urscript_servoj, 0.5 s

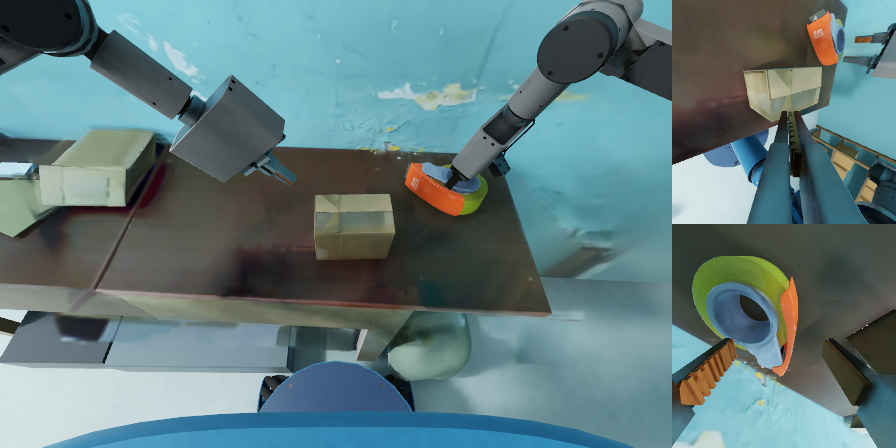R joints 18 67 -68 -85 -83 1, 544 -251 116, 15 14 -98, -70 71 0, 67. L joints -27 65 -78 -127 67 -50, 461 76 198, -1 -64 -77, -3 -77 64, 0. Base. Head 0 57. Camera 148 0 546, 54 0 -84, 0 -100 0
servoj([0.3167, 1.1695, -1.1912, -1.4904, -1.4504, 0.0189]) # right
rq_move(3) # right
servoj([-0.4771, 1.1423, -1.3553, -2.2219, 1.1772, -0.8666]) # left
rq_move(255) # left
set_base([0.000, 0.000, 0.0000])
set_head([0.0009, 0.9992])

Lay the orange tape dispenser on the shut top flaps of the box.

servoj([0.2577, 1.1628, -1.1971, -1.5166, -1.4057, -0.0127]) # right
rq_move(1) # right
set_head([0.0000, 1.0011])
